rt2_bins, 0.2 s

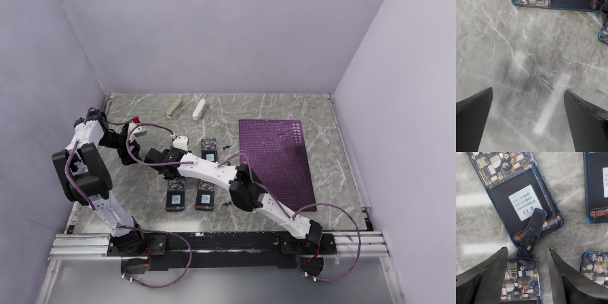R 296 168 41, 65 -5 -76, -6 -100 2, 48. L 348 341 91, 27 -63 -73, -91 -41 1, 86. Camera -181 10 954, 52 -3 -85, -1 -100 3

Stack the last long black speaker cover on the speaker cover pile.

0 128 128 128 128 128 128 114 128 128 128 128 128 128 0
